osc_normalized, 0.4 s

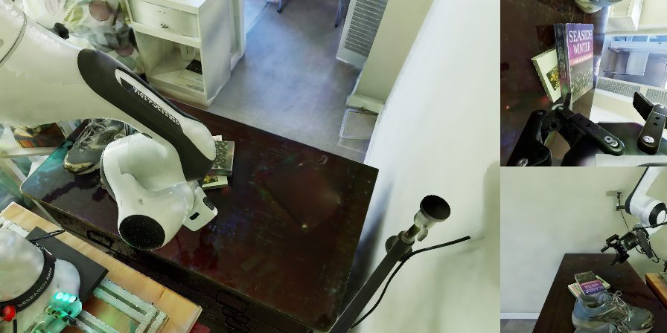R 402 -150 140, 77 27 -57, 53 21 82, 89. Camera 26 -483 806, 51 27 -82, 47 -88 0

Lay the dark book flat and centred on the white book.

[0.003, 0.001, -0.005, 0.005, 0.008, 0.003, -1.00]
